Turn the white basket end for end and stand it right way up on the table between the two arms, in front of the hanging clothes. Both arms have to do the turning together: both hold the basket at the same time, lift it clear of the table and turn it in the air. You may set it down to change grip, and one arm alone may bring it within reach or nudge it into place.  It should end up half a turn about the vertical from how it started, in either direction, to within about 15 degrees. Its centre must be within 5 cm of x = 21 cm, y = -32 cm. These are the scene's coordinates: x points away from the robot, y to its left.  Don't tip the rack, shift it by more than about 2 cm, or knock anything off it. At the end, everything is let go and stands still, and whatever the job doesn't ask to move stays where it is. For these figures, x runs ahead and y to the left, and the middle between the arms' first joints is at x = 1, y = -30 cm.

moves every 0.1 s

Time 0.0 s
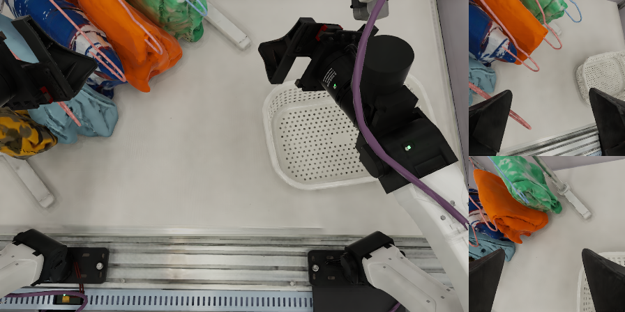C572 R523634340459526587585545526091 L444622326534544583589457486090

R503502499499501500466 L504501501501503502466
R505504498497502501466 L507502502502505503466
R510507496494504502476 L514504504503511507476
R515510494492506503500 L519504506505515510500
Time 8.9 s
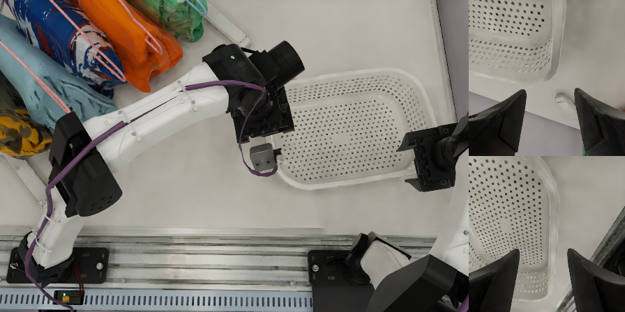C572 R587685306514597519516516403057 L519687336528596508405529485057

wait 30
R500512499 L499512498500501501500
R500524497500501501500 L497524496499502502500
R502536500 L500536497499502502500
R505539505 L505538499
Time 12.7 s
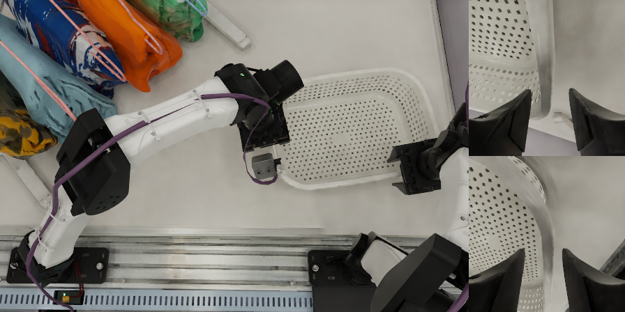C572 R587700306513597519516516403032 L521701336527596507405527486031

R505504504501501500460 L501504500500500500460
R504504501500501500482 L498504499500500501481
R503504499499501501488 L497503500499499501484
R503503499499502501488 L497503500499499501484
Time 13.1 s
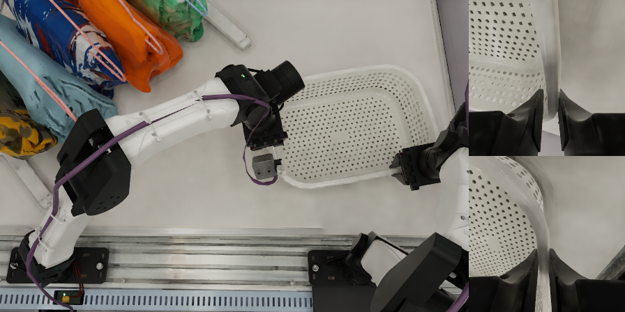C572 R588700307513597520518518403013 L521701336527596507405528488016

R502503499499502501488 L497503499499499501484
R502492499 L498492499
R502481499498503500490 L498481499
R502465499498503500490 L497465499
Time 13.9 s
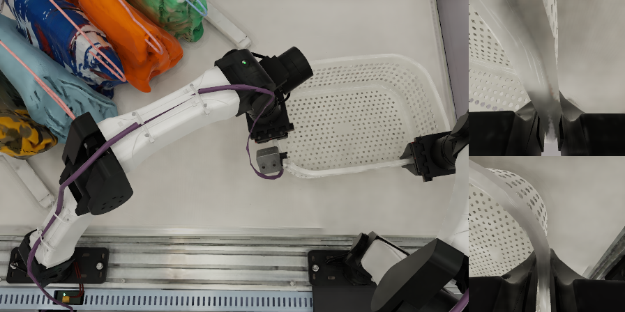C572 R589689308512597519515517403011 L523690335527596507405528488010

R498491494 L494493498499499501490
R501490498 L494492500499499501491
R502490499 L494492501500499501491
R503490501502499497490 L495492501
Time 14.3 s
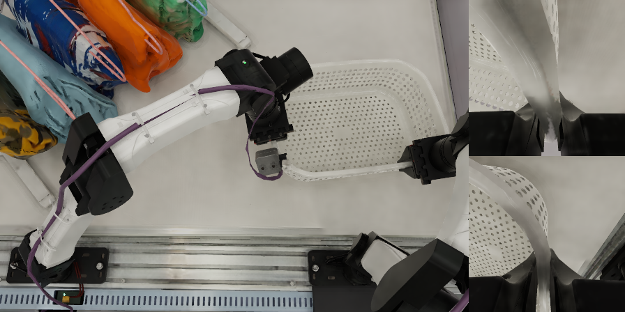C572 R587689306510598516515515402011 L522690334526596506404527488010

R504491502502499497490 L496493502
R504493502502499497490 L496495502
R503495502502499497490 L496496502
R503497501 L497497502
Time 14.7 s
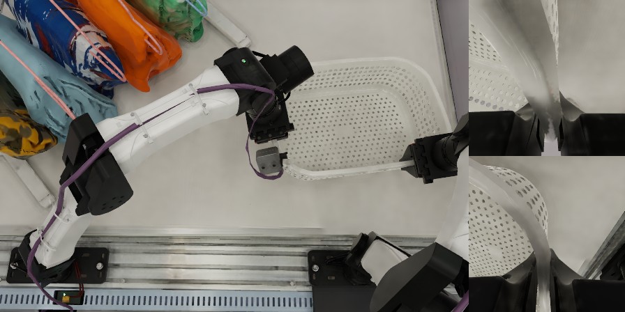C572 R588687306511598517515516402011 L523689335527596506405528488010

R502498501 L497498502
R502499502 L496499502
R502500502 L496500501
R502501502 L496500501
R502500502 L496500501
R502500502 L496500501
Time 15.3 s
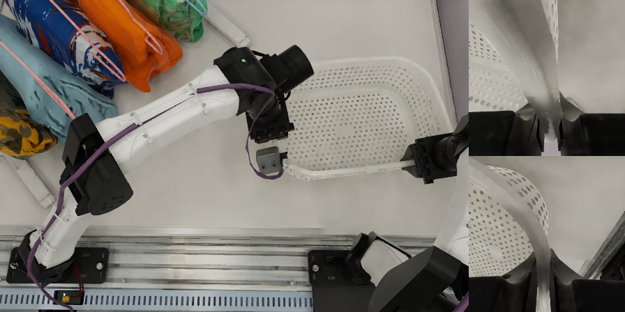C572 R588687306512598518515516402011 L523688335527596506405528488010

R502500502 L497500501
R502501502 L497500501
R502501501 L497500501
R502501501 L497500501
R502501501 L497500501
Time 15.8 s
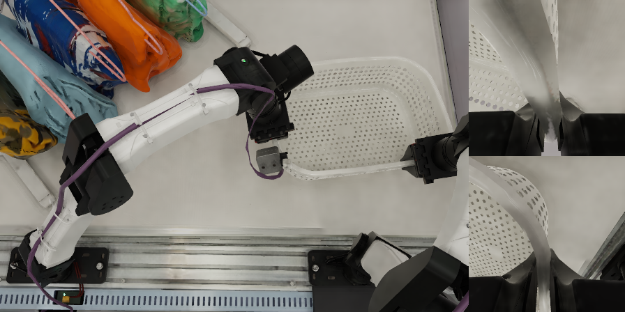C572 R588687306512598518515516402011 L523688335527596506405528488010

R501500501 L497500501
R501500501 L497500501
L497500501
L497500501
L497499501
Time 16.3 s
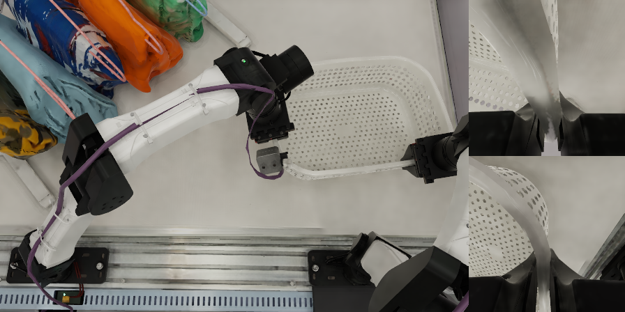C572 R588687306512598518515516403011 L523689335528596506405528488010

L497499501
L497499501
L497499501
L497499501
L497499500
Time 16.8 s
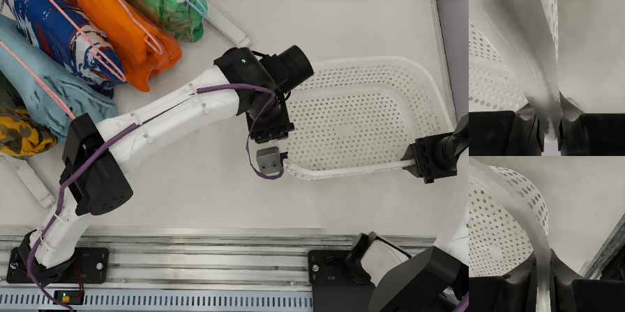C572 R588687306512597518516516403011 L523689335528596506405528488010

L497499500
L497499501
L498500501
L498500501
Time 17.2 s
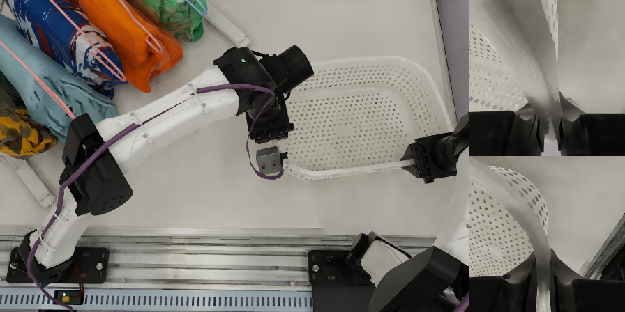C572 R588687307512597519516516403011 L523689335527596506405528488010

L498500501
L498500501
hold
hold
hold
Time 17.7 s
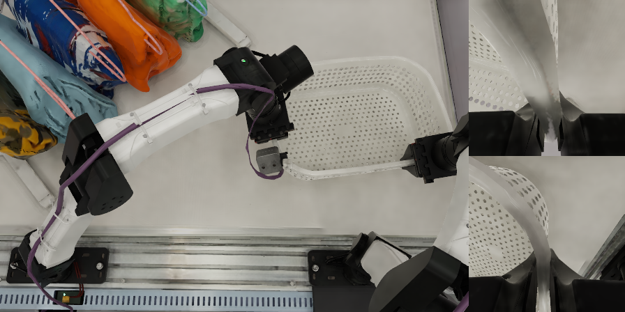C572 R588687307512597519516516403011 L523688335527596506405528487010

hold
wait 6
R500501502500498500490 L494500495500497500491
R498501504500494500490 L490500490500493500491
R495501509500489500490 L483500480500487500491
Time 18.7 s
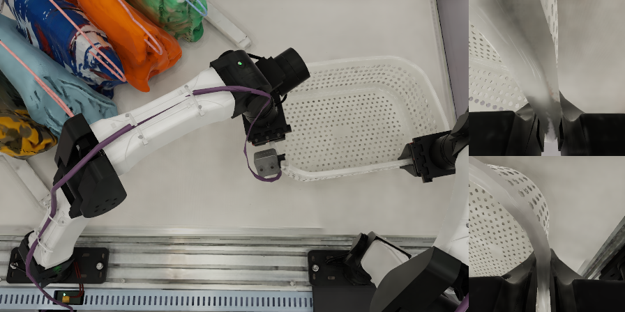C572 R586687307510598519520517403011 L520689333527596506405528484010

R496500512500485499490 L480498474501483501491
R494500516500481499490 L478497468502479500491
R494499519501479498490 L478497465502477500491
R497500515501484498490 L486498474502482500491
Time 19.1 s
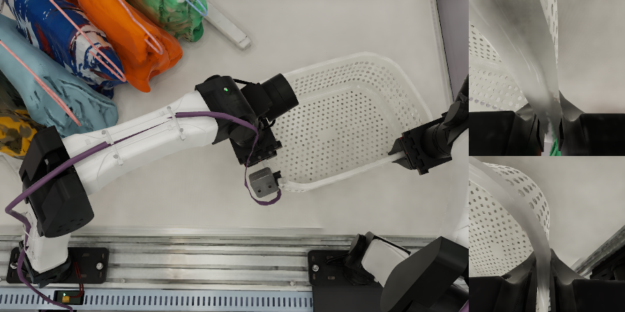C572 R582687311505598520536517408011 L513689324525596510409527468010

R496501517501483497490 L487498472502481500491
R495501520501481497490 L487499469502479500491
R489501523501477497490 L484500460502474500491
R485501524501475497490 L484499457502472501491
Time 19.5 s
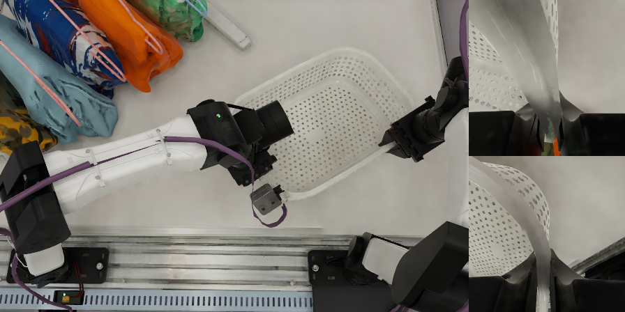C572 R577687317500598521555518419011 L507688315522596516419527448010

R483501524501474497490 L487499457502472501491
R481502524501474497490 L488500456502472501491
R477503523500474498490 L490502455501471501491
R474504521500474499490 L490502454500471501491
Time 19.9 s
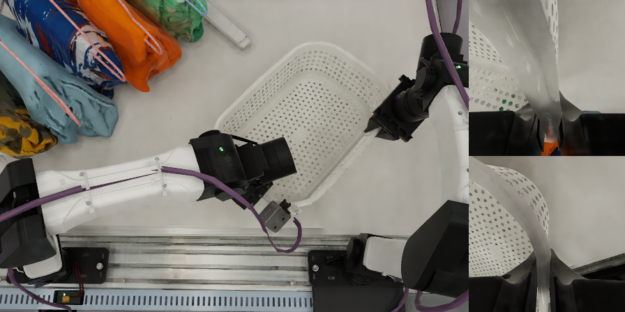C572 R570686325496597523575518436011 L503687304516596523435528429010

R471503520499473499490 L492502455500471500491
R468503519499473500490 L494502455500471500491
R465503518499473500490 L496502456500471500491
R464504516498473500490 L499502456500471500491
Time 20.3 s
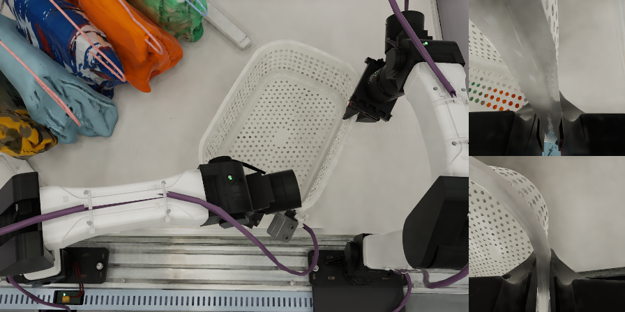C572 R559686333490597522589518458011 L499687295509596527456528415010

R463505515498473500490 L503502457499471500491
R464505515498472499490 L507504458499470500491
R463506512497473499490 L509505460499470499491
R461506510497473498490 L511506461500471499491
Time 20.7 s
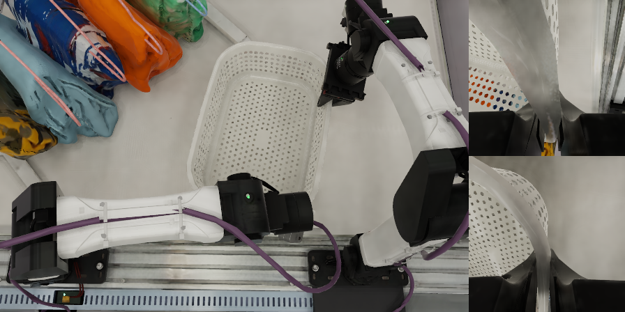C572 R546686341485597521597519484011 L498686288500596529479528406010

R473507503496480499490 L510506467500478499491
R472507500495480499490 L511506468500478499490
R471507498494480499490 L512506469500478499490
R475507497494482499490 L512506471500480498490
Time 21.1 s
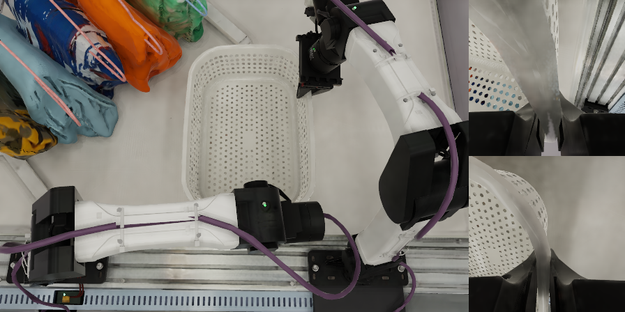C572 R535685345482596520598518504011 L499686284494596529498529404010

R472510495494482499490 L511509471500480499491
R472512492493482499490 L512510471500481499491
R476519492493483498490 L513516473500482498491
R480526490492486498490 L512523474500484498490
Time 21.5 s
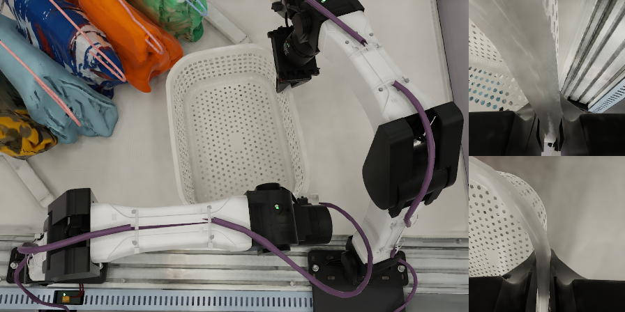C572 R525686348479596519597517520011 L499687281489595528514529405010

R492533486491491498490 L511530476499490498491
R499535485491494499490 L511533479500493498490
R504536485491496499490 L512534480500495498490
R507535484491498499490 L512532480500496498490
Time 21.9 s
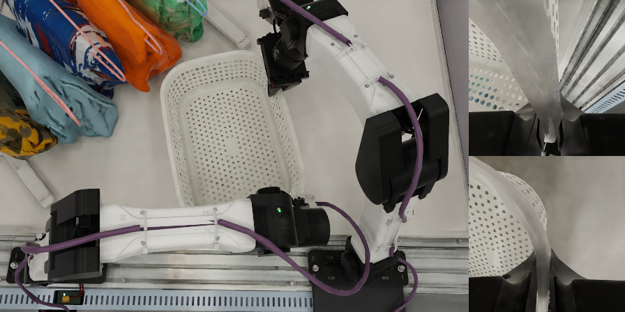C572 R522692349479596518596517524011 L499692281488595528518529406010

R507532484491498499490 L512529480500496498490
R507528484491498499490 L512525480500496498490
R507527484491498499490 L512524480500496498490
R507527484491498499490 L511524480500496498490
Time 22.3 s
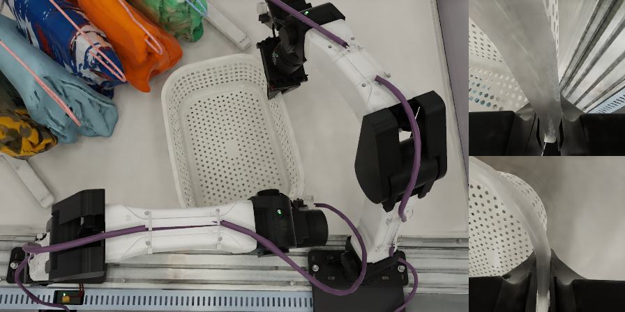C572 R522695349479596518596517524011 L499695281488595528518529406010

R507528484491498499490 L511525480500496498490
R507528484491498499490 L511526480500496498490
R507526484491498499490 L511524480500496498490
R507524484491498499490 L511521480500496498490
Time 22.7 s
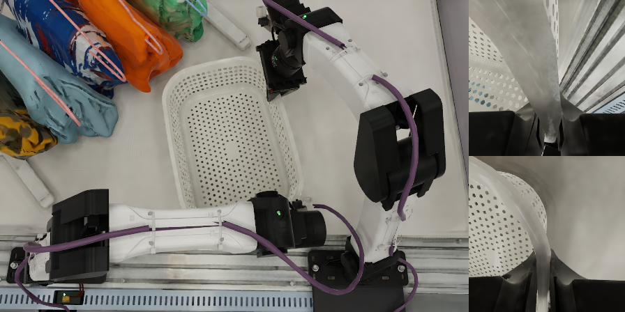C572 R522697349479596517596517524011 L499698281488595528518529406010

R507521484491498499490 L511518480500496499490
R507520483491498499490 L511517480500496499490
R507519483491498499490 L511516480500496499490
R508518482491498499490 L509514482499496499490
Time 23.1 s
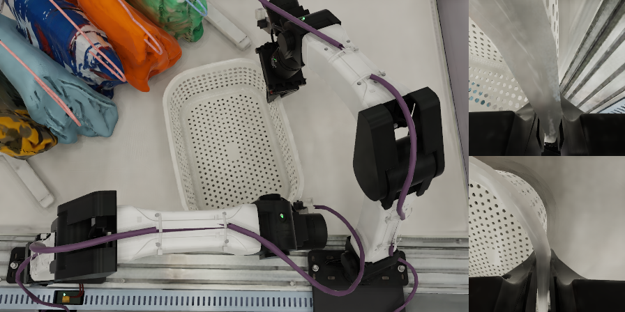C572 R522700348479596516595517525011 L500701280488595529519531407010

R507515484492499499490 L507508483498497499490
R506508489494500499490 L505502488498498498490
R505504493496500499490 L505498492498498497490
R506504494496501499490 L505497492498498497490
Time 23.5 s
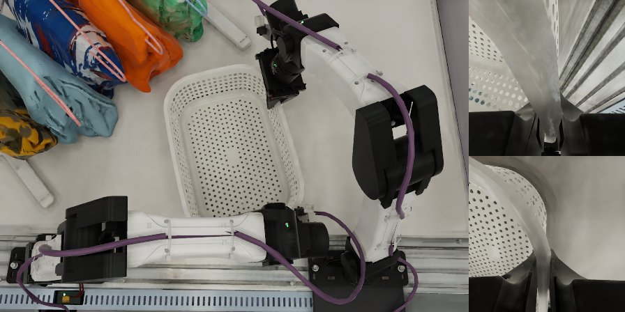C572 R523701346478597513595518526011 L500703278486595529519532407010

R506504494496501499490 L505497493498498497490
R505504494496501499490 L505497493498498497490
R506504494497501499490 L505497493498498497490
R506504494497501499490 L505497493498498497490
R506504494497501499490 L505497493498498497490
R506504495497501499490 L505498494498498496490
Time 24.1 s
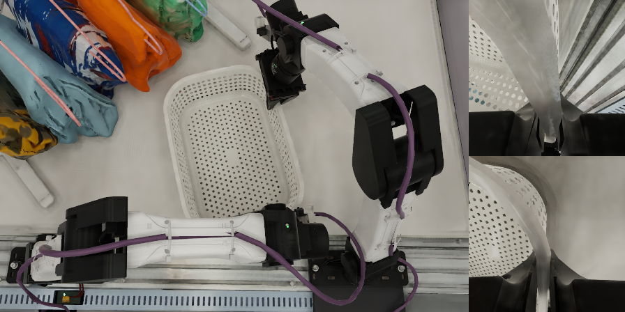C572 R522702346478597512595518525011 L500703278486595529519531407010

R506503495497500498490 L505498494498498496490
R506503496497500498490 L505498494498498496490
R506503496497501498490 L505498494498498496490
R506503496497501498490 L505498494498498496490
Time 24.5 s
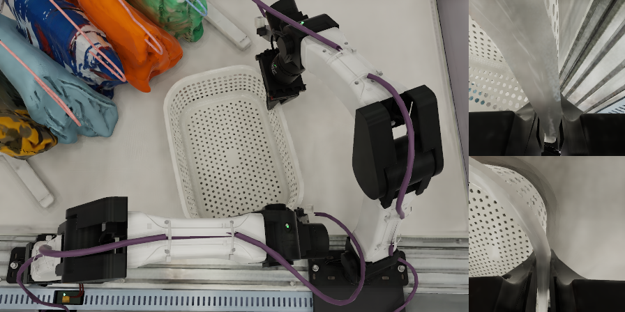C572 R522702346478597512595519525011 L500703278486595529519531407010

R506503496497500498490 L505498494498498496490
R506503496497501498490 L505498494498498496490
R505503496497501498490 L505498494498498496490
R506503496497501498490 L505498494498498496490
R506503496497501498490 L505498494498498496490
R506503496497501498490 L505498494498498496490
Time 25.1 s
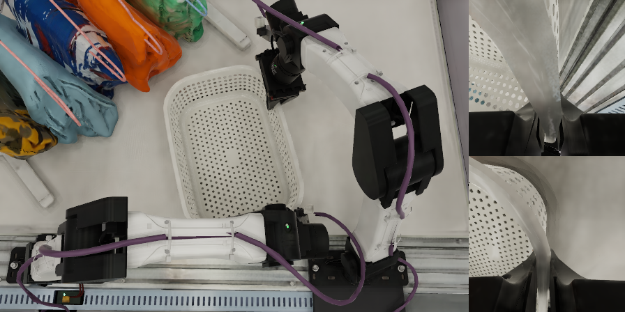C572 R522702345478597512595519525011 L500703278486595529519531407010

R506503496497500498490 L505498494498498496490
R506503496497501498490 L505498494498498496490
R505503496497501498490 L505498494498498496490
R506503496497501498490 L505498495498498496490
R506503496497501498490 L505498494498498496490
R506503496497501498490 L505498494498498496490
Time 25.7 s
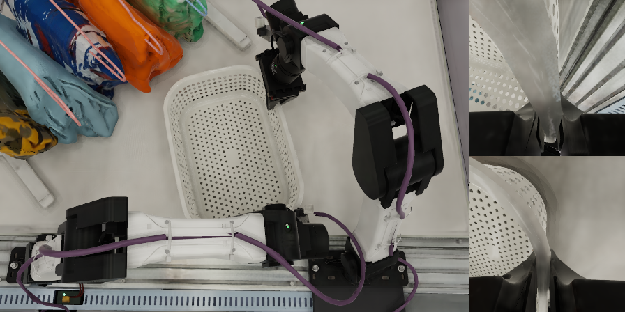C572 R522702345478597512595519525011 L500703278486595529519531407010

R506503496497501498490 L505498494498498496490
R503503498499500499490 L503498497499499498490
R500503500500500500490 L500498500500500500490
R500503500500500500540 L500498500500500500540
R500503500500500500540 L500498500500500500540
